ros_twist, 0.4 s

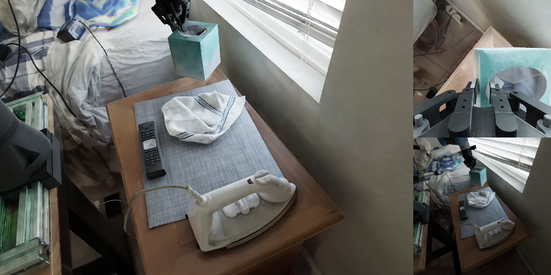R 475 273 184, 10 -13 -99, 62 -76 17, 16. Camera 289 -492 554, 18 65 -74, 91 -39 -12

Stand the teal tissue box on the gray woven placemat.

twist: {linear: {x: -0.013, y: -0.042, z: 0.000}, angular: {x: 0.00, y: 0.00, z: -0.09}}
gripper: {position: 0.016}
